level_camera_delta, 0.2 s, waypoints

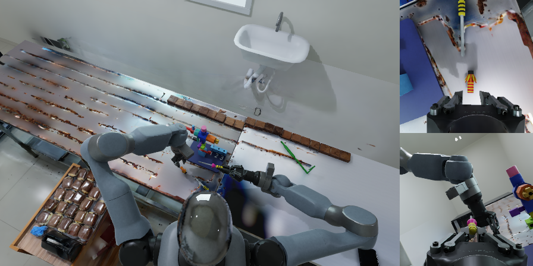R 108 1041 512, -96 -7 26, 20 46 87, 14. L -79 1175 591, 2 100 1, -74 2 -68, 31. Camera 1229, 1 83 56, 100 -2 0

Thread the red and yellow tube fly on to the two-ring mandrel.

R500499499500500500487 L500515501500498499501
